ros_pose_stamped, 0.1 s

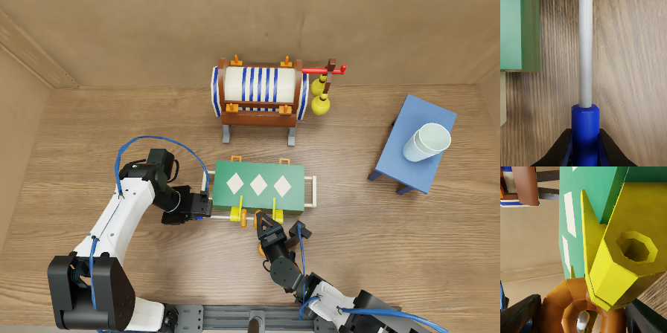R 256 -10 103, 85 43 -30, -27 -13 -95, 54. L 273 183 92, -19 -34 -92, -98 6 18, 16. Camera 148 -5 869, 33 3 -94, 0 -100 -3
right_pose: {position: {x: 0.2564, y: -0.0105, z: 0.1032}, orientation: {x: -0.687, y: 0.424, z: -0.308, w: 0.504}}
right_gripper: {position: 0.0542}
left_pose: {position: {x: 0.2729, y: 0.1833, z: 0.0919}, orientation: {x: 0.682, y: -0.704, z: 0.059, w: 0.190}}
left_gripper: {position: 0.0157}

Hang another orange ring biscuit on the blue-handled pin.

right_pose: {position: {x: 0.2575, y: -0.0034, z: 0.1013}, orientation: {x: -0.681, y: 0.432, z: -0.310, w: 0.504}}
right_gripper: {position: 0.0127}
left_pose: {position: {x: 0.2728, y: 0.1833, z: 0.0919}, orientation: {x: 0.682, y: -0.704, z: 0.059, w: 0.190}}
left_gripper: {position: 0.0000}
